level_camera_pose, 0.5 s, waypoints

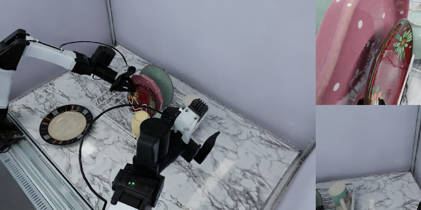R 103 483 388, 67 14 73, 71 16 -69, 93. L -106 746 789, 83 53 -14, -20 6 -98, 16. Camera 865, 0 73 68, 100 0 0
R526621347567514573571516431093 L473687447583553486480506402016

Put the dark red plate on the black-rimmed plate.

L474686448584553487480507402000
